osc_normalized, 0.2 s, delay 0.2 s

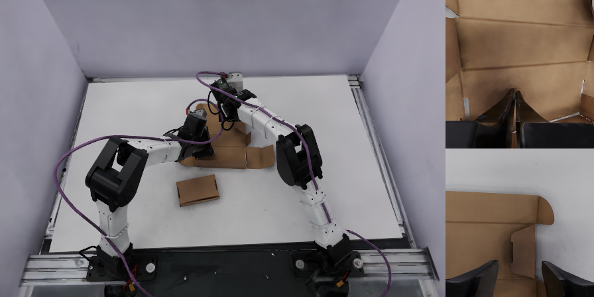R 508 -52 78, 66 -14 -74, -7 -99 13, 53. L 397 43 20, 56 -35 -76, -4 -92 39, 0. Camera -176 -4 969, 52 0 -85, -2 -100 -1

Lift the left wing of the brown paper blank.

[0.031, -0.002, -0.064, -0.005, -0.008, 0.000, -0.21, 0.000, 0.000, 0.000, 0.000, 0.000, 0.000, 1.00]
